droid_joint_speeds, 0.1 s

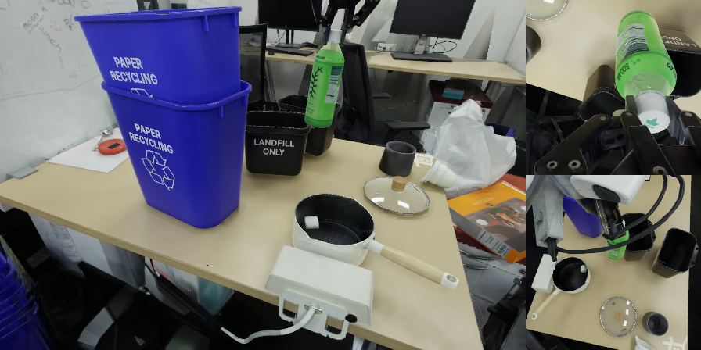R joints 23 12 -25 -99 -4 126 35, 686 -33 389, 27 -16 -95, 58 82 3, 30. Camera 258 506 468, 65 -54 -54, -63 -78 2

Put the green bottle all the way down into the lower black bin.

[-0.37, 0.63, 0.24, 0.94, 0.38, -0.22, -0.85, 1.00]
